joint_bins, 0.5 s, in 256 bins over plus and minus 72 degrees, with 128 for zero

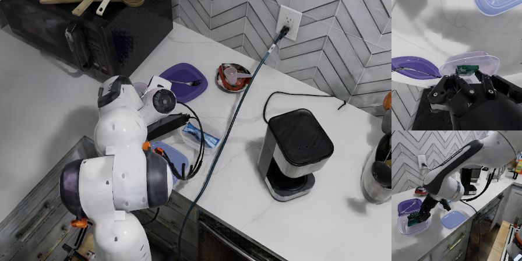R joints 20 5 10 -132 62 164 -83, 546 304 46, 34 48 -81, -82 58 0, 57. Camera -156 -248 1237, 49 24 -84, 44 -90 0

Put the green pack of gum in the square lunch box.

128 129 128 128 131 129 125 162
